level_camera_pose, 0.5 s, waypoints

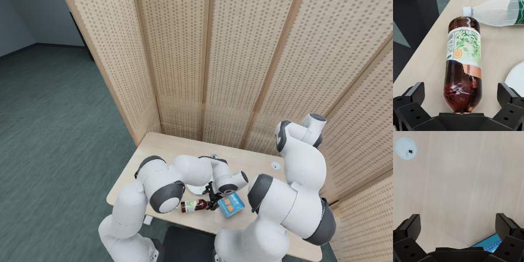R 556 781 529, 0 100 -1, -7 -1 -100, 85. L 75 1027 367, -61 78 -11, -17 0 98, 85. Camera 1129, 1 72 69, 100 -2 0
R639695382500600499493499400085 L519757342439578489483500598085

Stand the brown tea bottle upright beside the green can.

L506771341437577490485501599085
